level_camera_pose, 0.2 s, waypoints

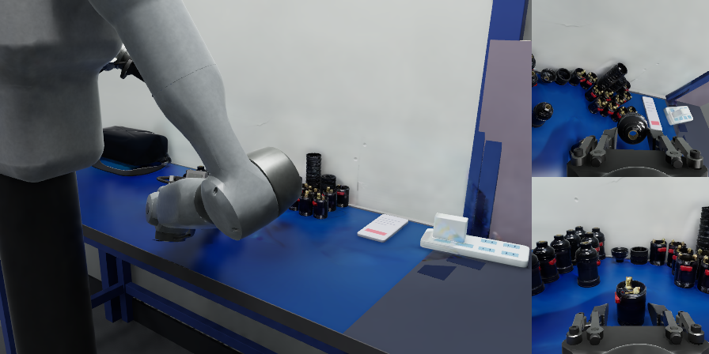R -80 453 1185, 30 31 90, 95 0 -32, 51. L -153 211 1199, 83 56 2, 45 -66 -60, 39. Camera 475, 0 31 95, 100 0 0
R480613546530531590595500468051 L462553550583556502545434440039

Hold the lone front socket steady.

R481614548531531590595500468049 L462553550583556502545434440028
